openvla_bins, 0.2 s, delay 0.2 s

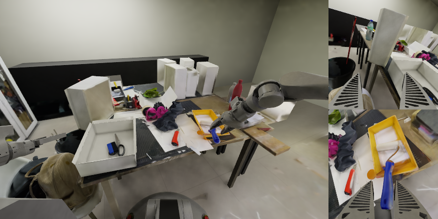R 296 115 745, -22 52 83, 94 34 4, 59. L -548 136 658, 19 -10 98, 96 -19 -21, 113. Base. Camera 590, 0 -87 -50

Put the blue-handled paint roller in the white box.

128 136 133 128 128 128 128 128 128 128 128 128 128 242 128 128 128
